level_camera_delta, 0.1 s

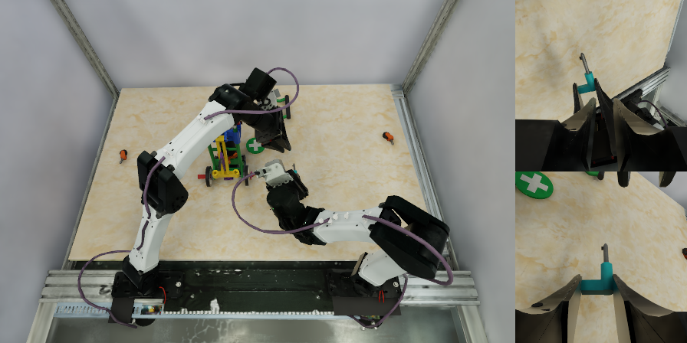R 70 834 449, 0 26 97, 87 -48 13, 32. L 49 748 504, 60 79 12, 80 -59 -8, 19. Camera 946, -3 87 49, 100 4 0

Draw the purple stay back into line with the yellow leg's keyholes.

R500500500500500500487 L494457499515510486500
